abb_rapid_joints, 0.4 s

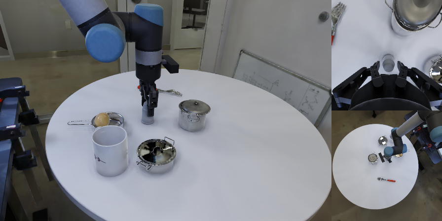R joints -194 -55 116 -150 -90 -11, 552 -2 55, 0 0 -100, -6 -100 0, 56. Camera 345 -600 428, 35 78 -52, 92 -38 6
MoveAbsJ [-194.3,-55.3,115.7,-150.4,-90.0,-11.1], vmax, fine, tool0;
g_MoveTo 56.2;

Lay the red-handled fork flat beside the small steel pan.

MoveAbsJ [-193.6,-61.2,114.6,-143.3,-90.0,-7.1], vmax, fine, tool0;
g_MoveTo 50.9;
